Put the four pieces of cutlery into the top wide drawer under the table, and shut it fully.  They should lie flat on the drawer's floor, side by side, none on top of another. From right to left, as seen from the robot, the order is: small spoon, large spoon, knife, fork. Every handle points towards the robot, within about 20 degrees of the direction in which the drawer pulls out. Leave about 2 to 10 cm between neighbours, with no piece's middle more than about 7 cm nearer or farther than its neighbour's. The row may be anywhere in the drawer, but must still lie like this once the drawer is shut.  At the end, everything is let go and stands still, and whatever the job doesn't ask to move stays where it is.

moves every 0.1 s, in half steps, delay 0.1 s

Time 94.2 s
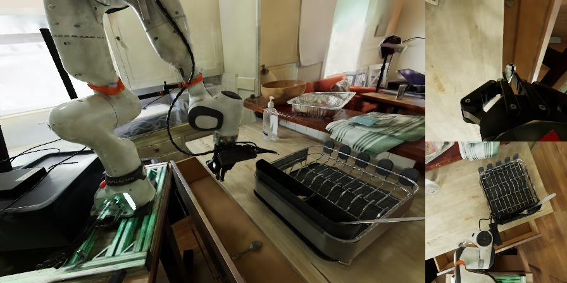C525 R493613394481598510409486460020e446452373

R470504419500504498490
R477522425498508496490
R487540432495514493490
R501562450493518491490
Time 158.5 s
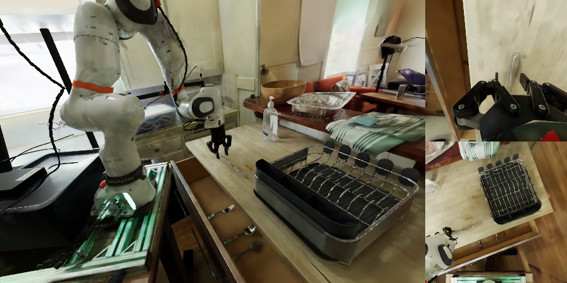C525 R499617443508599487587500550050e435460417

R506504517485500490500
R508502517485500492500
R509500515487502493500
R511496511489502493500
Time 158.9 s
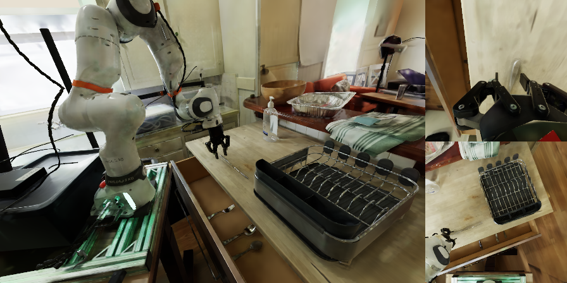C525 R498618445510598482586500551050e433462420

R513494507491502493500
R516492504492502495500
R516492504494502495500
R516490504494502495500
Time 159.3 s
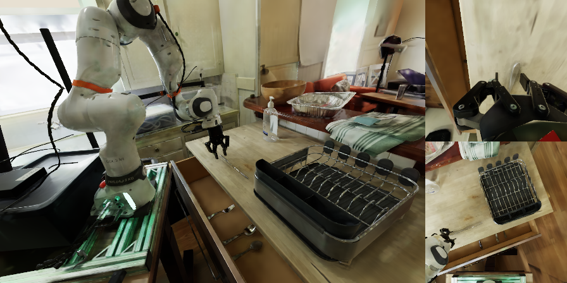C525 R498619446511597480586500551050e432463422

R514492503494502495500
R510492503
R506496503
hold
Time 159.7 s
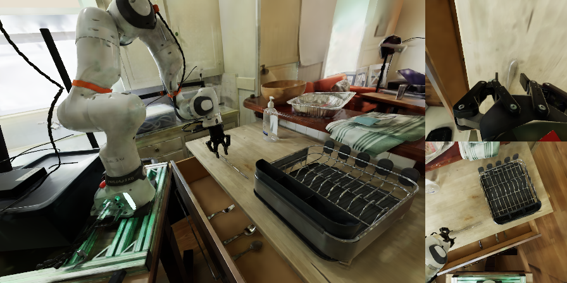C525 R499618446513597478587500550050e432463422

hold
hold
hold
hold
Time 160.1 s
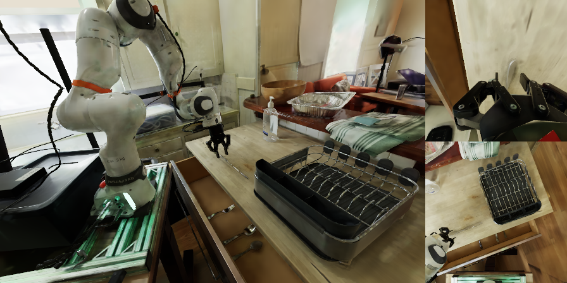C525 R500618446513596477587500550050e431463423

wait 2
R504500502500504502500
R510500505502506502500
R514500505502510502500
R514508505502510502500
R512516503502510502500
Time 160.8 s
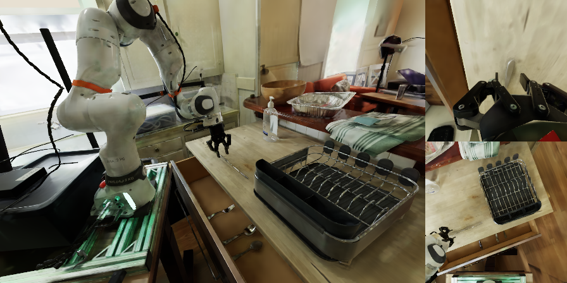C525 R501617447513596477588500548050e432464423

R508516505502508502500
R502522504
R497524506
R495522508
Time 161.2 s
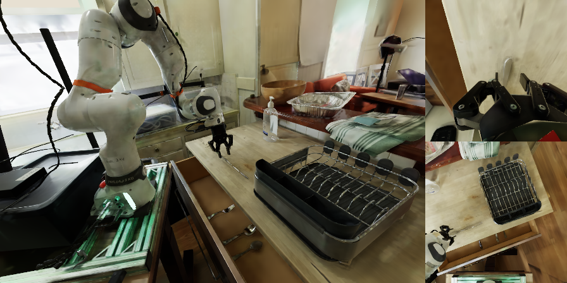C525 R502618446513596476589500546050e432465424

R497524508
R499524508
R499522508
R501522508
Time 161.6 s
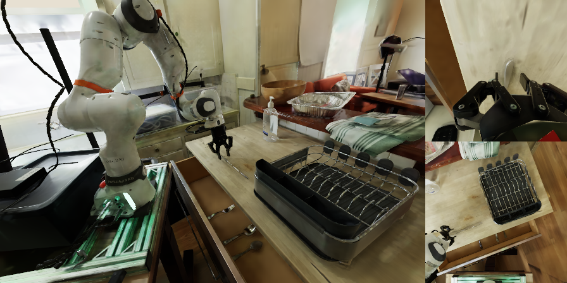C525 R502621446512596475589501546050e433466426

R501522508
R501522510
R501522510506500501500
R501522510506500501500
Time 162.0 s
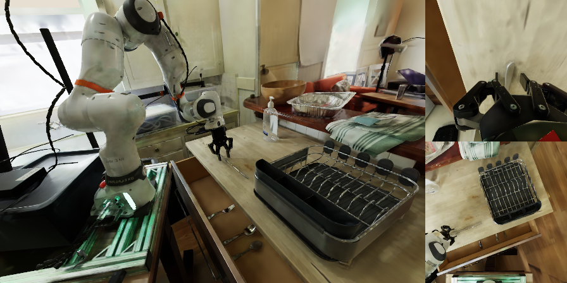C525 R502622446512596474589501545050e434467427

R501522510506500501500
R501522510506502501500
R500500500500500500500
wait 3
R500498500500500500488
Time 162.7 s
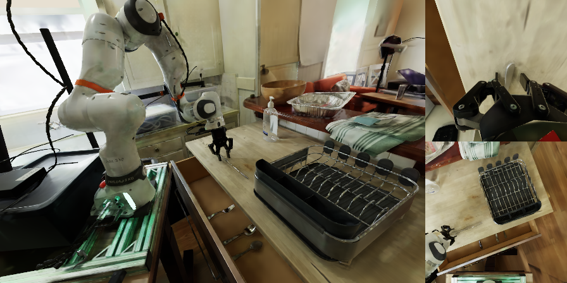C525 R502623446512596474589501545050e434468428

R500494500500500500488
R498496500500500500460
R498498500500500500462
R498498500500500502463
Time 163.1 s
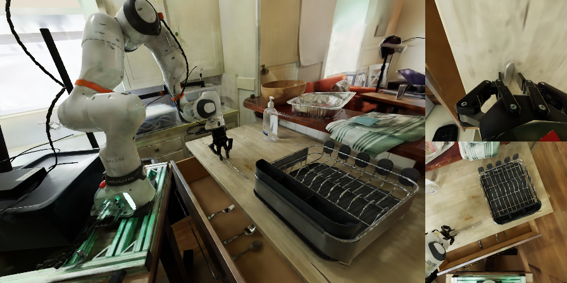C525 R502622446512596474589501545032e433468428

R498500500500500502473
R496494500500500500482
R496494500502500500482
R496494500502500500482
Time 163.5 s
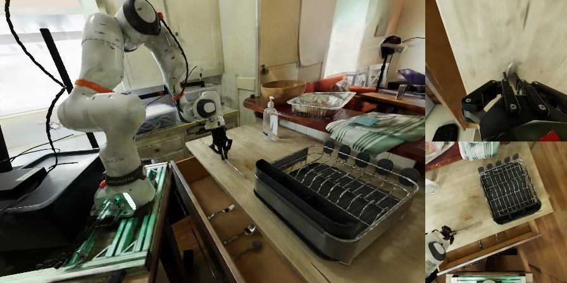C525 R502622446512596474589501545018e433468428

R496494500
R496496500
R496496500
R496496500
R496464500508500505490
R496432500513500507490
R494398501527500513490
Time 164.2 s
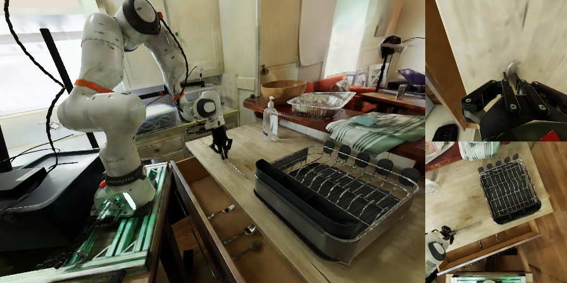C525 R502621446512596474589501545018e433466426

R488372499540500520490
R482396496534498519490
R480428494527498515490
R480462496515498510490
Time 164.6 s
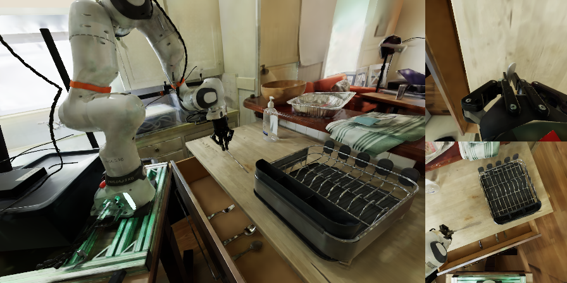C525 R504607447507599487590499544018e434457413

R482488498507498507490
R486500501504498504490
R492502501
R496502504
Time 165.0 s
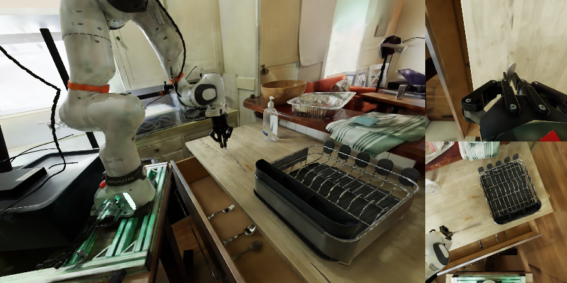C525 R502604446505599491590500544018e434454406

hold
hold
R504498500
R504496500
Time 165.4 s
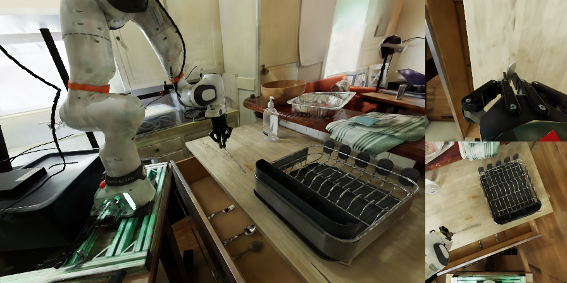C525 R501604446504600492589501545018e434454406

R504496502
R502498502
hold
hold
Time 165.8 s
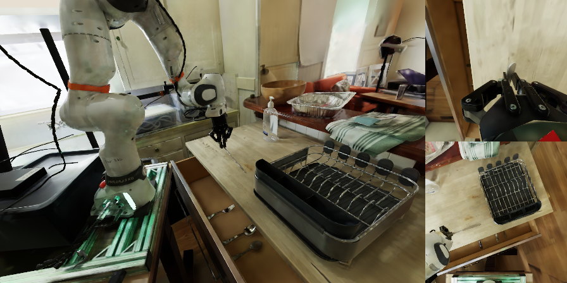C525 R501604446504600492589500545018e434454405

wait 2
R491500473500496504490
R479502448499492508490
R467502422499490512490
R459498408501490514490
R455496403500488516490
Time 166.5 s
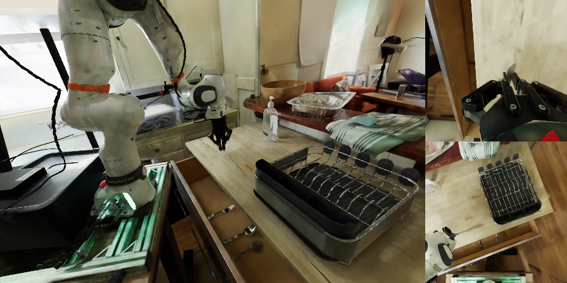C525 R499605440500600491588504548018e434453403

R453492403500488516490
R451492403500488516490
R451492405500488516490
R449492405500486516490
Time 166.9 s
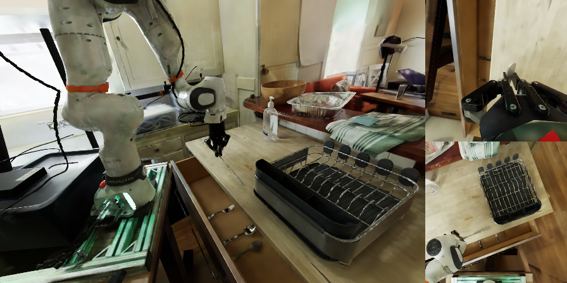C525 R494605427494599491585510552018e434450394

R451494405498486516490
R451494405500486516490
R451494407500488516490
R453494407500488516490
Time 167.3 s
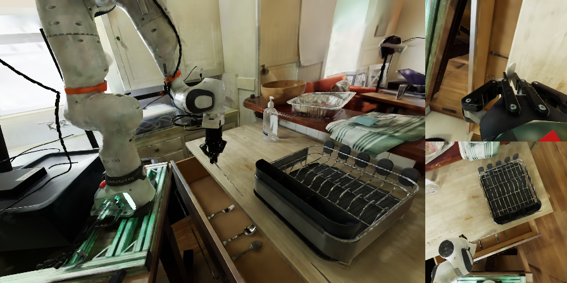C525 R488605413487599490580516558018e434448385

R453496407500488516490
R458510411503486514490
R464524414503482512490
R477550429503478506490
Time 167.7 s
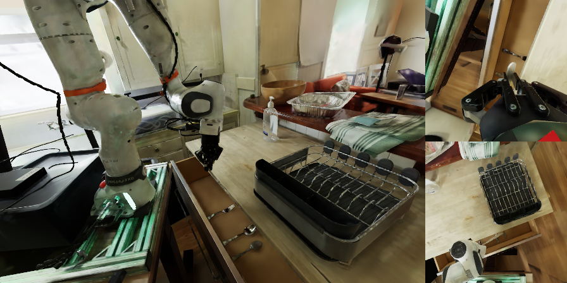C525 R482606400480598490575522563018e433448377

R492570443504476500490
R504590456505476494490
R516604455499474492490
R521612452495468489490
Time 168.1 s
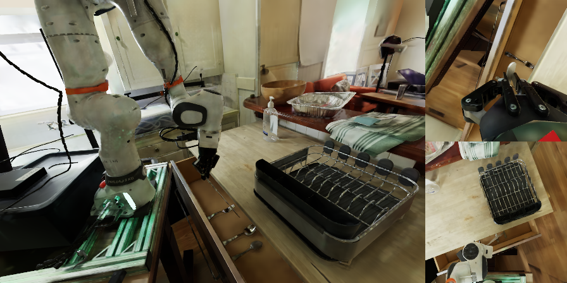C525 R479613396480598497568516572018e437449383

R521618452493464491490
R522610456497458494490
R523600466501452494490e642586508
R523586474505448494490
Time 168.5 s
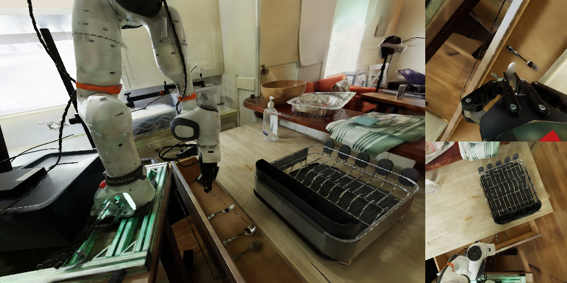C525 R481627391487599494554512583018e451458397

R520574482505448494490
R516566485506446497490
R513562491506446497490
R511560493507444495490
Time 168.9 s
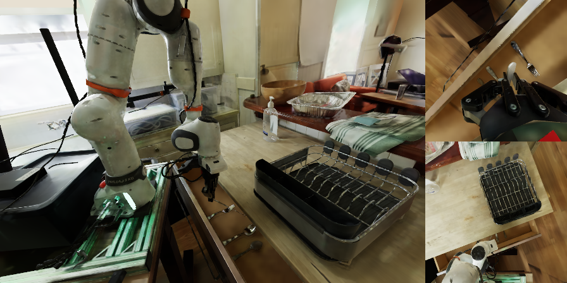C525 R483635388492600494530508595018e465466392

R509560493507444495490
R507564493507444495490
R505566494509444495490
R504572496508444497490
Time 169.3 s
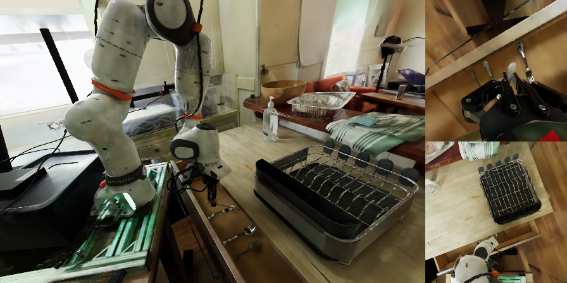C525 R485641387497600496503504600018e474473387

R504578496506444497490
R504588496504448498490
R502592496502454498490
R501586494502462498490
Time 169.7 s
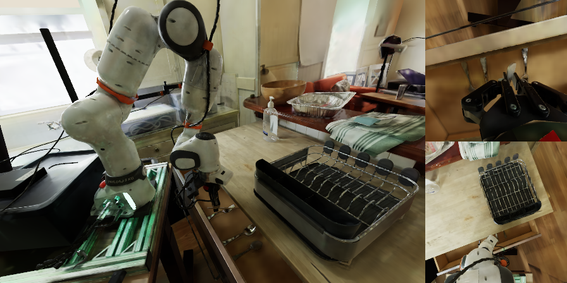C525 R486649387499600500476500597018e482482383

R501580494500470500490
R499570492500478500490
R499562492500482500490
R499552494498486500490
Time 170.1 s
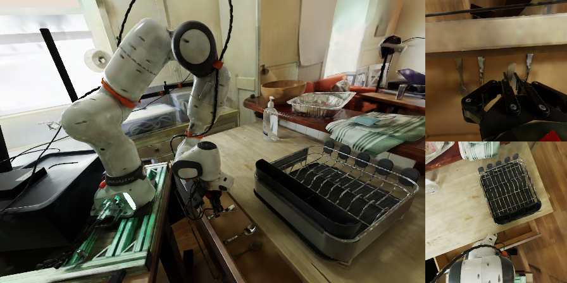C525 R486658387499600501462499593018e487492383

R497546494498488500490
R497540494498490500490
R497538494498492500490
R495538491498494500490
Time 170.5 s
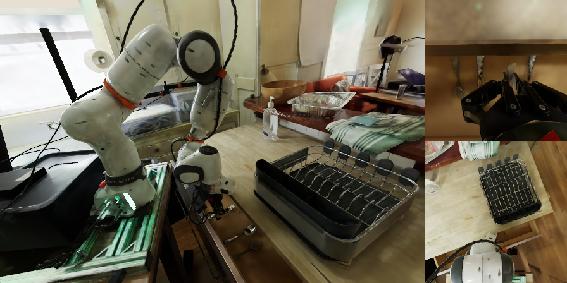C525 R487662387499600501458499591018e490496383

R493536491
R493530491498496500516
R493526491498496500516
R493520491498496500516
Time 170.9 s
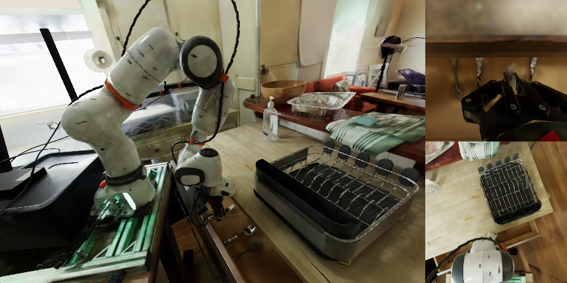C525 R487664387499600501458499591021e491499383

R493518491498496500509
R491518491
R491518491
R491518493
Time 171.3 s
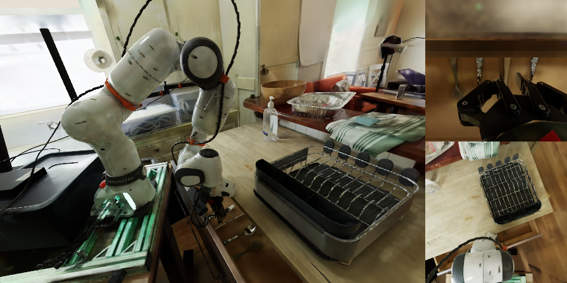C525 R487665387500600501457499590034e491500383

R494514495
R498508500
hold
R502498504
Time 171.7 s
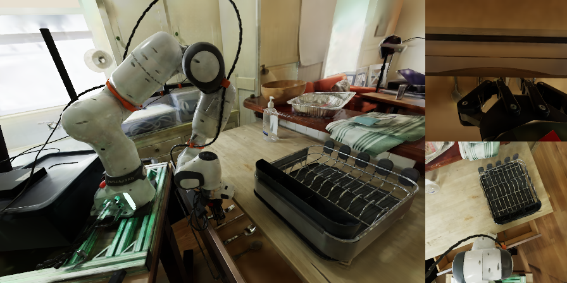C525 R486667386499600500455500590034e492502383

R502496502
R500496500
R500496500
R500496500
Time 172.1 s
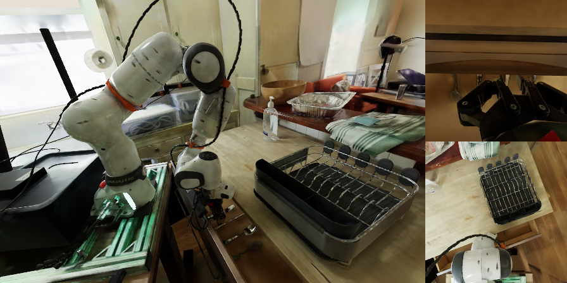C525 R486667386500600500456500590034e492503384

R500496500
R500496500
R500496500
R500496500
R500496500
R500496500
R500496500
R498496500
R498496500
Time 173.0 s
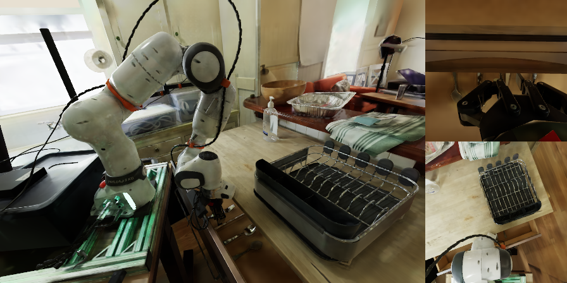C525 R487667386500600500456500590034e492502384

R496498500
R496498500
R494498499
R496498500
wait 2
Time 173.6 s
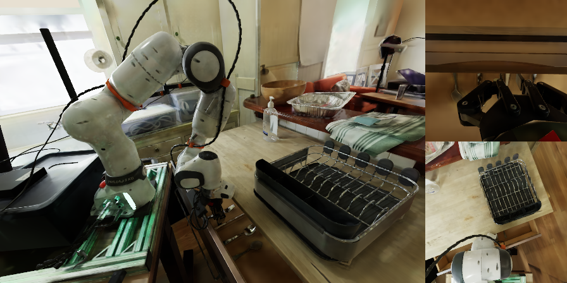C525 R486667386500600500456500590034e491502384

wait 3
R500460496
R503418494
R505380488
R506354484
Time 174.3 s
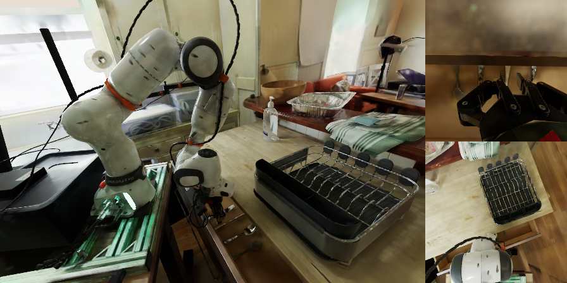C525 R487663386500600500456500590034e489497384

R507346473499500506500
R510344461499498508500
R516352443499498514500
R523358430498496516500
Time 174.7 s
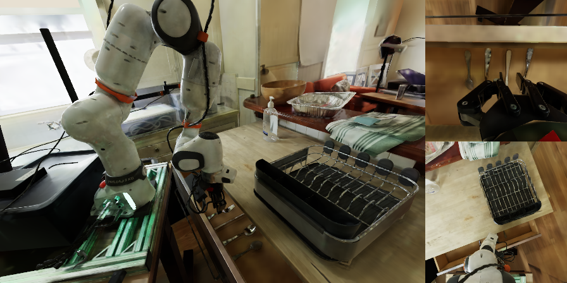C525 R488644383497600500457499590034e477476381

R530368417498494520500
R537378411498494522500
R541386408498494522500
R549392408498492522500
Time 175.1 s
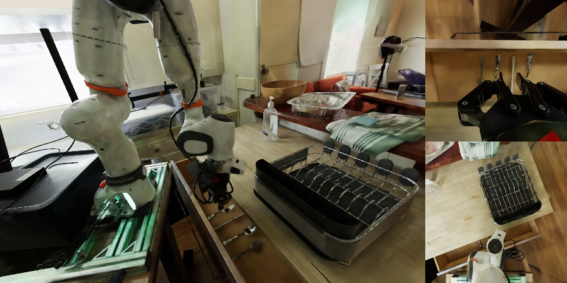C525 R491626371486599498457496590034e458458375

R553398407498492522500
R557400407498492524500
R547432432498494516500
R538462462499494508500
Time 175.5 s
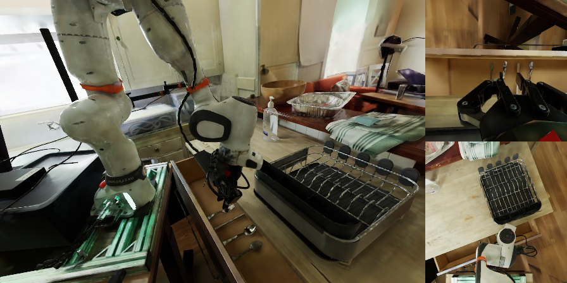C525 R496611357474596496457492590034e446452372

R524488484500494504500
R516502498502494502500
R516502500
R518502500
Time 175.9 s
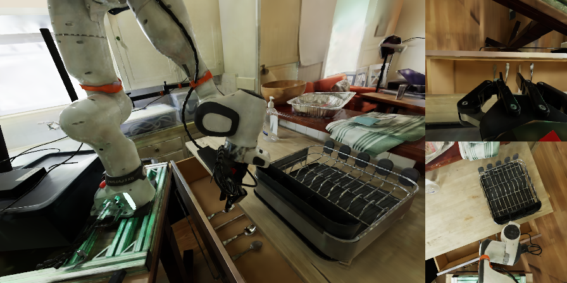C525 R498607354472596495456492590034e444451371

R518504500
R514504499
R510506501
R506506503
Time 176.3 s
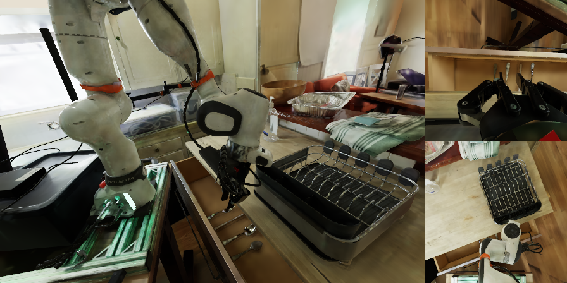C525 R499607353472596495454492589034e445451371

R502504504
R499502506
R499500506
R500498504
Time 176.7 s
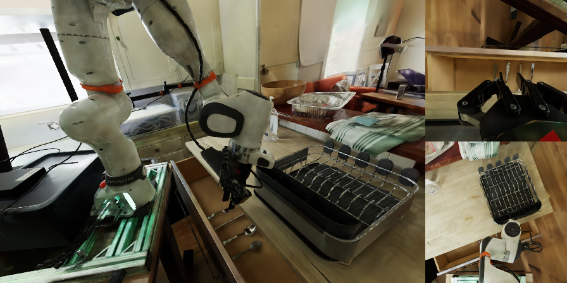C525 R500608354471596495455491589034e447452371

hold
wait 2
R488504477509508493494
R477512451519518486494
R467518426528524479490
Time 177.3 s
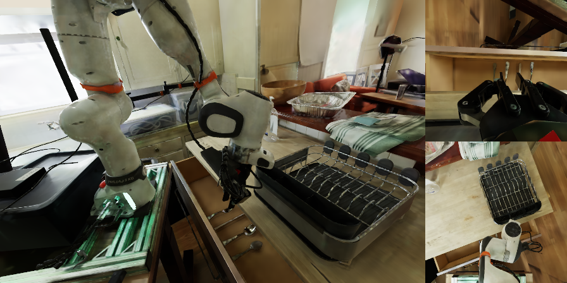C525 R500608354472596498456489589030e446452370

R457524407531528475495
R453524403531528473489
R453526405529528473494
R457528407529528475488
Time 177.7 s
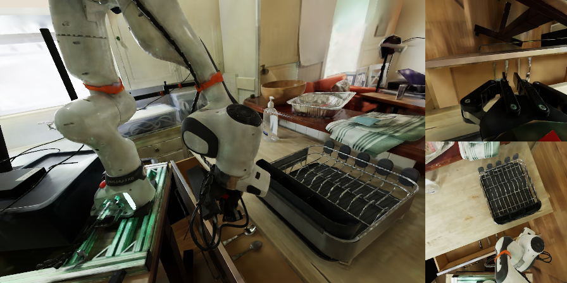C525 R495610342484597520468476592019e446452364

R457530407527528474493
R457534409528528477489
R461536410530526479495
R470550415528524483492
